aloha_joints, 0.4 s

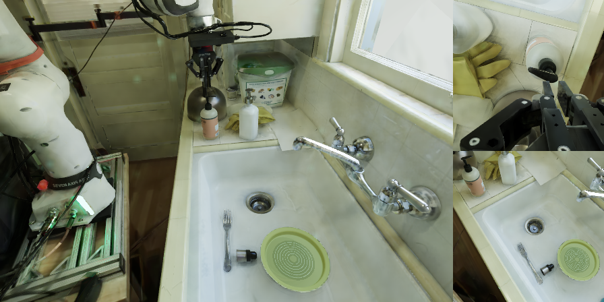R joints 0 -10 24 -134 6 126 -69, 444 198 226, 1 1 -100, -100 2 -1, 14. Camera 245 -604 509, 25 77 -58, 94 -34 -5
[-0.006, -0.174, 0.412, -2.343, 0.098, 2.202, -1.212, 0.15]

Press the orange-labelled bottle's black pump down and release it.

[-0.017, -0.344, 0.350, -2.288, 0.129, 1.975, -1.310, 0.83]
